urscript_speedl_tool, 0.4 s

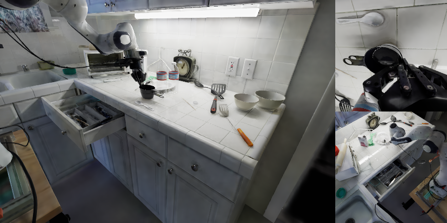R -154 329 962, 24 97 -4, -70 20 68, 4. Camera 605, 1 46 89, 100 -1 0

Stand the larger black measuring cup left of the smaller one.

speedl(in_tool([-0.013, -0.019, -0.094, 0.00, 0.00, 0.00]), a=5)
rq_move(255)
